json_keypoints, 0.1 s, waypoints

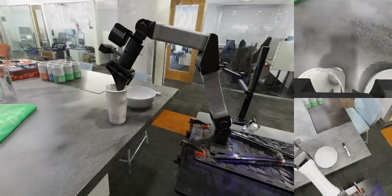R 413 153 122, 45 20 -87, 22 -97 -11, 37. Camera 96 643 345, 36 -84 -40, -91 -41 5
{"arm": {"points": [359.4, 128.9, 226.0, 407.1, 180.8, 124.8, 419.7, 125.8, 118.5]}}

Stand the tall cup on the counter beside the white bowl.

{"arm": {"points": [314.5, 116.4, 292.6, 379.4, 166.8, 200.8, 392.3, 112.2, 197.1]}}
